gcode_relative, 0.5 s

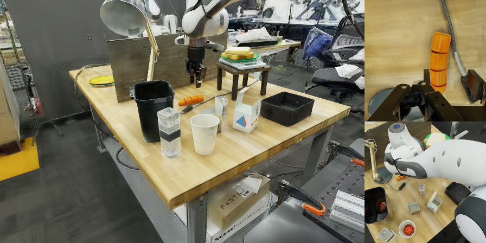R 773 -49 101, 8 -1 -100, -99 15 -8, 54. Camera 1 554 420, 73 -50 -46, -58 -82 -4

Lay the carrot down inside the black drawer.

G91 G1 X0.4 Y0.2 Z0.1 A0.1 B0.0 C0.1 S53.8
